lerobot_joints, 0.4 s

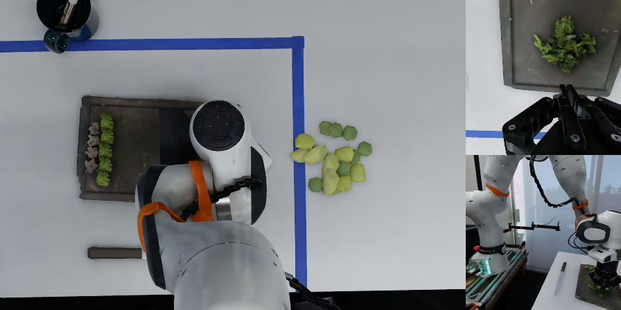R joints -1 30 -2 -128 0 157 94, 532 -30 65, -1 0 -100, 99 -12 -1, 8. Camera 450 -32 1117, 7 -1 -100, -15 -99 0
{"j1.pos": -1.5, "j2.pos": 30.1, "j3.pos": -1.9, "j4.pos": -128.1, "j5.pos": -0.4, "j6.pos": 157.1, "j7.pos": 94.3, "grip.pos": 9}

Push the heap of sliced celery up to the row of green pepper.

{"j1.pos": -2.0, "j2.pos": 32.4, "j3.pos": -1.5, "j4.pos": -127.4, "j5.pos": -0.7, "j6.pos": 159.2, "j7.pos": 92.9, "grip.pos": 9}
